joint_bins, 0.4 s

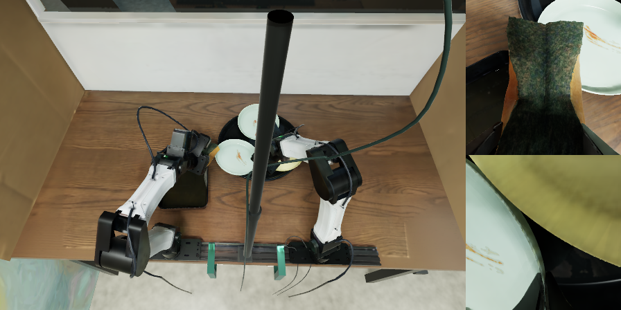R joints 24 107 62 -29 -20 65, 321 -42 33, 8 41 -91, -59 -71 -38, 3. L joints -12 65 42 -29 10 11, 292 163 141, 55 -27 -79, -44 -90 1, 50. Camera -196 32 959, 53 2 -85, 3 -100 0

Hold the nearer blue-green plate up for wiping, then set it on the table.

128 127 130 125 128 129 0 123 163 161 116 160 170 119
